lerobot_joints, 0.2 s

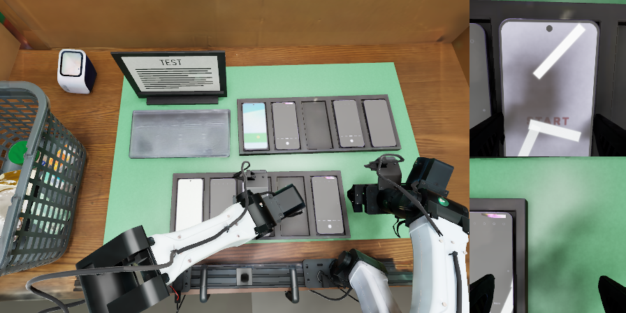R joints -29 60 38 -54 -10 -28, 194 -324 95, 33 0 -94, 0 -100 -1, 88. L joints -64 97 59 -41 -14 -63, 178 -30 55, 30 -6 -95, -3 -100 5, 75. Camera 66 32 791, 33 -1 -94, -3 -100 0
{"right_j1.pos": -29.4, "right_j2.pos": 59.6, "right_j3.pos": 38.3, "right_j4.pos": -53.9, "right_j5.pos": -10.2, "right_j6.pos": -28.5, "right_grip.pos": 92, "left_j1.pos": -63.8, "left_j2.pos": 97.2, "left_j3.pos": 58.9, "left_j4.pos": -41.4, "left_j5.pos": -14.2, "left_j6.pos": -63.3, "left_grip.pos": 79}

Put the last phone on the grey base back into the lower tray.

{"right_j1.pos": -29.4, "right_j2.pos": 59.6, "right_j3.pos": 38.3, "right_j4.pos": -53.9, "right_j5.pos": -10.2, "right_j6.pos": -28.5, "right_grip.pos": 93, "left_j1.pos": -64.1, "left_j2.pos": 97.6, "left_j3.pos": 59.9, "left_j4.pos": -40.1, "left_j5.pos": -16.2, "left_j6.pos": -64.1, "left_grip.pos": 67}
